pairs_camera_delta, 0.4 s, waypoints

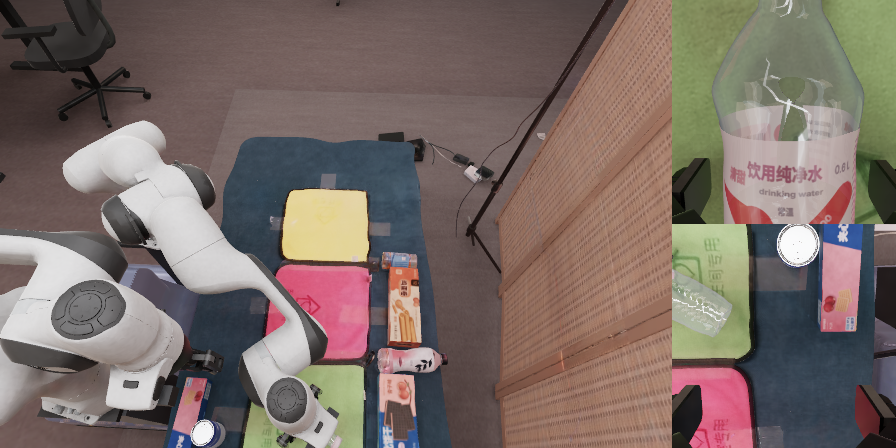R -275 270 675, 1 54 84, -100 -5 4, 85. L -82 478 876, 0 55 83, -54 70 -46, 85. Camera 1024, 0 -55 -83

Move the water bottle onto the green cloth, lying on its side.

L: position x=+0 y=-32 z=-47 rotation rx=-0.1 ry=+0.0 rz=+0.1 grip=-1
